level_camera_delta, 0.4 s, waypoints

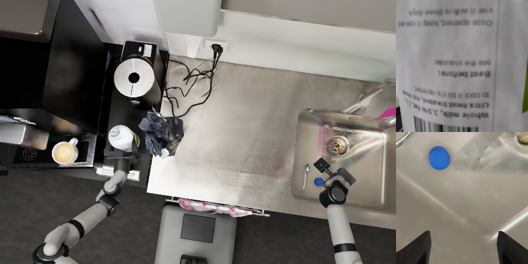R 545 1249 8, 29 95 6, 71 -26 65, 52. L -281 1164 169, -4 21 98, -100 0 -4, 73. Camera 1465, 0 99 16, 100 0 0

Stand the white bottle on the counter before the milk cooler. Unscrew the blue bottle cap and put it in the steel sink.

R500500500500500500501 L499501500500500500517
